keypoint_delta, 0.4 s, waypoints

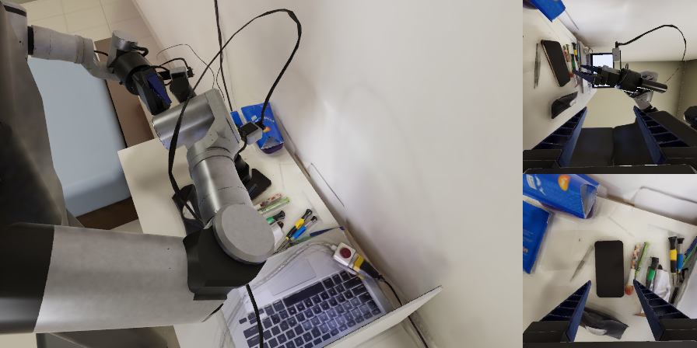R -54 685 468, 24 94 26, 70 1 -71, 80. L -207 571 579, 66 0 -75, 0 -100 0, 88. Camera 761, 0 81 58, 100 0 0

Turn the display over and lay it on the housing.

done
